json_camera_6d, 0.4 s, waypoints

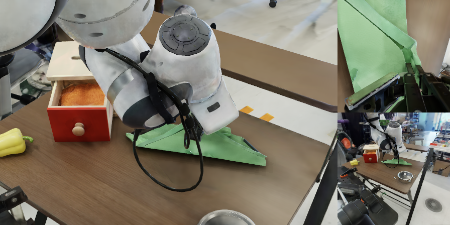R 72 20 911, 14 37 92, 27 -91 32, 9. Camera 594, 0 -80 -59
{"arm": {"position": [0.072, 0.020, 0.911], "rotation": [-0.954, -0.198, 0.225, 0.265, -0.908, 0.324], "gripper": 0.009}}

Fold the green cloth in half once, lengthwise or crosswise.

{"arm": {"position": [0.084, 0.011, 0.913], "rotation": [-0.952, -0.188, 0.242, 0.257, -0.921, 0.293], "gripper": 0.000}}
